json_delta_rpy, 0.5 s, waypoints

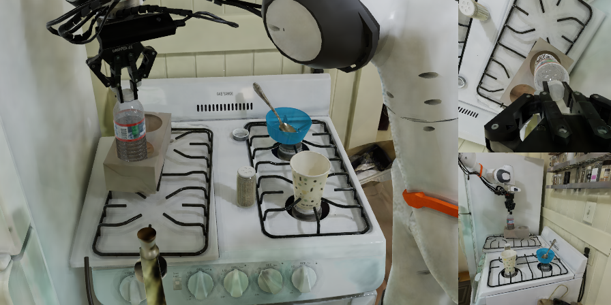R 509 379 291, 0 0 -100, -25 97 0, 24. Camera -389 393 759, 80 -20 -57, -24 -97 0

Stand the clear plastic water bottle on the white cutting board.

{"arm": {"position": {"x": -43.7, "y": -50.9, "z": 80.0}, "rotation": {"roll": -0.2, "pitch": 0.1, "yaw": -6.7}, "grip": 0.00}}
